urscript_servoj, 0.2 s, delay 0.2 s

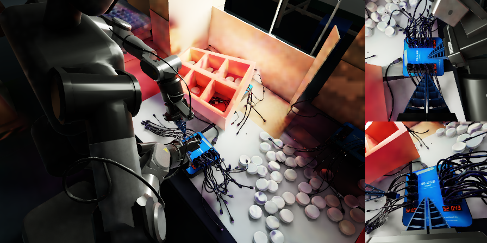R joints 18 -51 44 -121 35 40 6, 246 -203 60, 69 13 -71, -12 -95 -29, 4. L joints -60 23 -70 -95 -118 -57 -74, 270 -131 129, -4 -51 -86, -100 8 0, 2. Camera -67 -559 890, 38 48 -79, 79 -61 0
servoj([0.3083, -0.8831, 0.7750, -2.1042, 0.6150, 0.6913, 0.1076]) # right
rq_move(244) # right
servoj([-1.0431, 0.3988, -1.2242, -1.6603, -2.0579, -1.0005, -1.2995]) # left
rq_move(251) # left

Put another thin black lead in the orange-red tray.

servoj([0.3073, -0.8825, 0.7805, -2.0935, 0.6056, 0.6966, 0.1042]) # right
rq_move(243) # right
servoj([-1.0708, 0.4491, -1.1635, -1.7628, -2.0725, -1.0506, -1.4275]) # left
rq_move(255) # left
